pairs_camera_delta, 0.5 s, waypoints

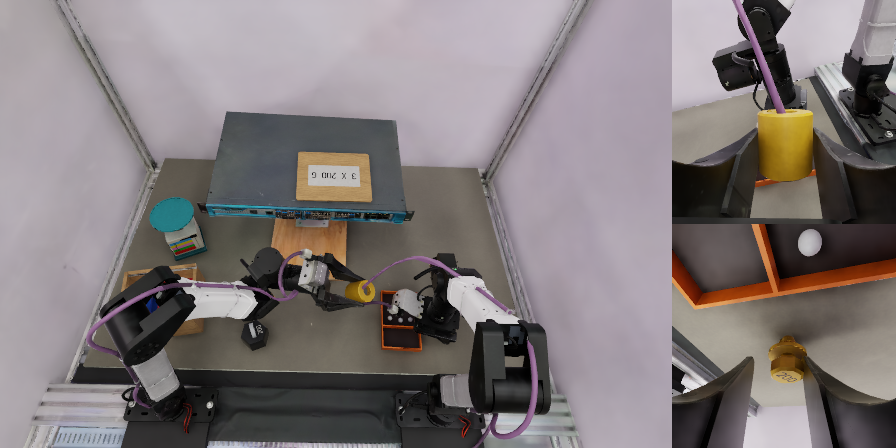R 275 273 950, -3 61 79, 26 -76 59, 44. L 51 145 802, 98 10 -20, -18 89 -42, 46. Camera 964, 3 -57 -82

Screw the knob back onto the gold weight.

R: position x=+0 y=-11 z=+4 rotation rx=+2.0 ry=-0.1 rz=-0.2 grip=+1 | L: position x=+0 y=-1 z=+0 rotation rx=-0.1 ry=-0.3 rz=+0.1 grip=-46
